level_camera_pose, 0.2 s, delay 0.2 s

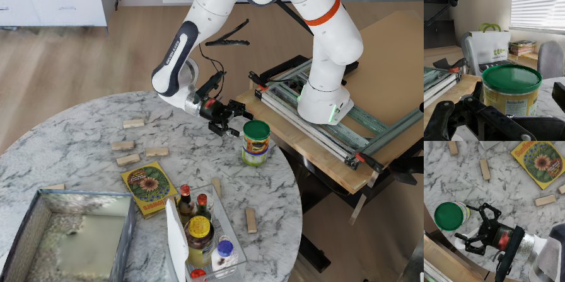R 114 887 896, 84 3 -55, -55 1 -84, 89. Camera 1018, 0 73 68, 100 0 0
R529722474584503445445501416089

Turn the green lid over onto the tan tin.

R528721475585500447447500415089
